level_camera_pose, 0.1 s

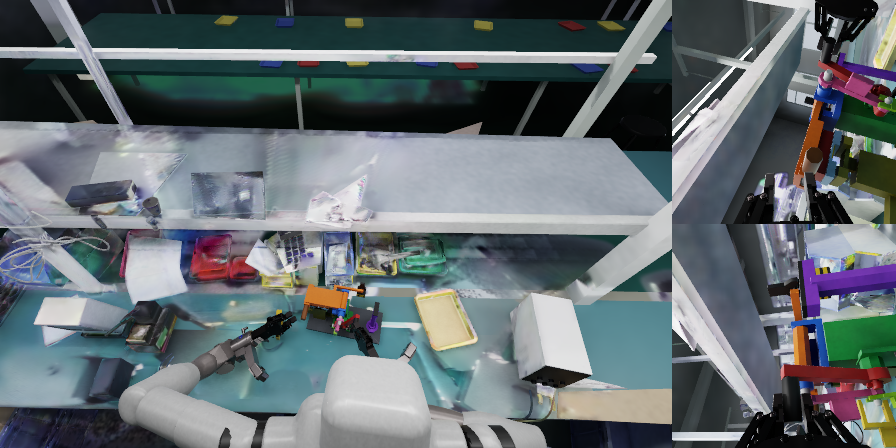R 73 1009 391, -47 -12 88, -17 98 4, 17. L -144 1014 425, 87 -28 40, 34 94 -7, 27. Camera 1192, 1 77 63, 100 -1 0
R518752348453488588483598504017 L464753356587472540534594493027

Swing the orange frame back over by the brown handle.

R520753348453489588483598504000 L464753356587472540534594493028
